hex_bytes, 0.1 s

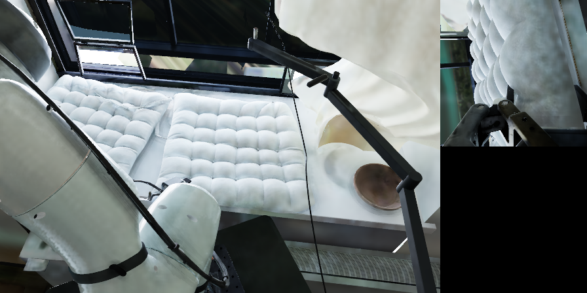R -96 804 511, 54 38 75, -23 92 -31, 64. Camera 849, 0 77 64, 100 0 0

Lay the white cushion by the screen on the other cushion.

7E179A7E687480C804BD3
